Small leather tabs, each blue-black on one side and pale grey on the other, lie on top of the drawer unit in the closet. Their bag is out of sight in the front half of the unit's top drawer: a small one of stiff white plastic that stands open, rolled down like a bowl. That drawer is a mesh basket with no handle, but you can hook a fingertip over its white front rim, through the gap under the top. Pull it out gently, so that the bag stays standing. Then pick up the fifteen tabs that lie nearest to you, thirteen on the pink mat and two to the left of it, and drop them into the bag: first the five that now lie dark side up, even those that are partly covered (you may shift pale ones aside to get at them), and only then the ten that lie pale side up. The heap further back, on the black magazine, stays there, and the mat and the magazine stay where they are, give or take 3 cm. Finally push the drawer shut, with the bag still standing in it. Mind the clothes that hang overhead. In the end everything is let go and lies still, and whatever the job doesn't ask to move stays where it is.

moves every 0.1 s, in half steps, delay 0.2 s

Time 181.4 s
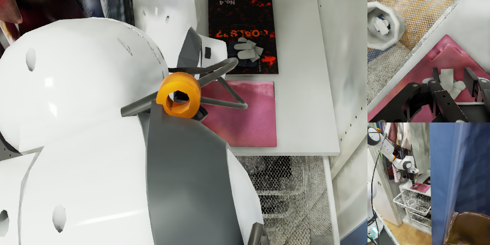C564 R497712354505600494435508575038e484572265

R500500496
hold
hold
hold
hold
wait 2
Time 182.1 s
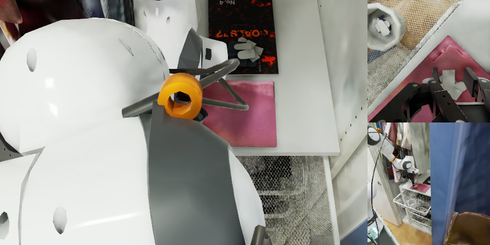C564 R497712353505600494435508575038e484572265

R500512500501490498500
R500520500501482498500
R502526501501484498500
R502530505503490499500
R504530511503494497500
R505530513
R506530516
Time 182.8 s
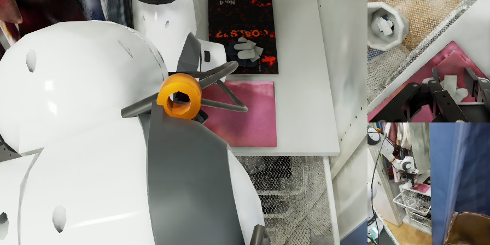C564 R497713351505600493430509571038e484572265

R506528516
R506528516
R505526518
R505524518
R507522519
